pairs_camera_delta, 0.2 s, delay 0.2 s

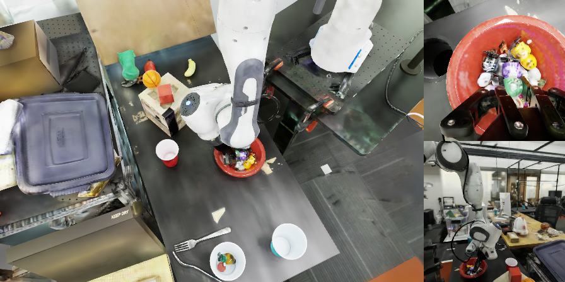R 87 48 1007, 43 42 80, -1 89 -46, 29. Camera 945, 0 -46 -89

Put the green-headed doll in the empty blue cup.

position x=+0 y=-30 z=-58 rotation rx=+0.0 ry=-0.1 rz=+0.1 grip=-29
